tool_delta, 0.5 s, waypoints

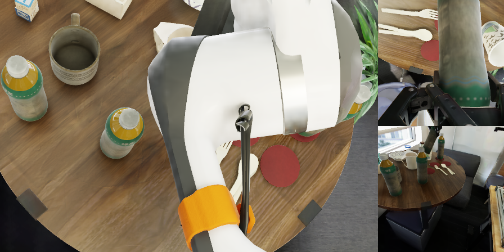R 277 610 204, 38 92 -7, 34 -7 94, 60. Camera 848, 23 95 23, 97 -24 0

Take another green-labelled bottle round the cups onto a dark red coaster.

R406472601502439490460
